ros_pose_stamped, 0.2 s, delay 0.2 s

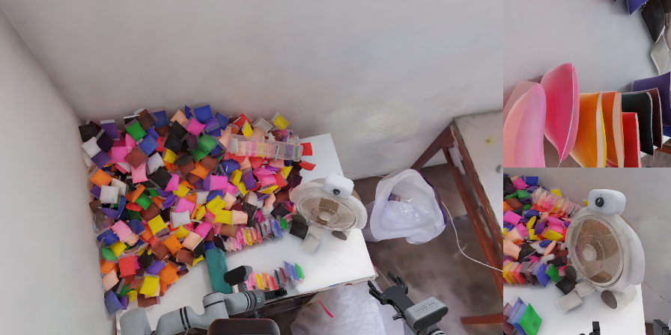R 236 -422 207, 77 30 -56, 37 -93 1, 64. L 234 -150 18, 21 -68 -71, 14 -70 71, 0. Camera 64 -21 1300, 45 -2 -89, -2 -100 1
right_pose: {position: {x: 0.2365, y: -0.4217, z: 0.2068}, orientation: {x: -0.868, y: -0.169, z: -0.459, w: 0.085}}
right_gripper: {position: 0.0642}
left_pose: {position: {x: 0.2343, y: -0.1498, z: 0.0182}, orientation: {x: 0.918, y: 0.103, z: 0.071, w: 0.376}}
left_gripper: {position: 0.0000}

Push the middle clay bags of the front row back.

left_pose: {position: {x: 0.2693, y: -0.1406, z: 0.0177}, orientation: {x: 0.919, y: 0.092, z: 0.085, w: 0.374}}
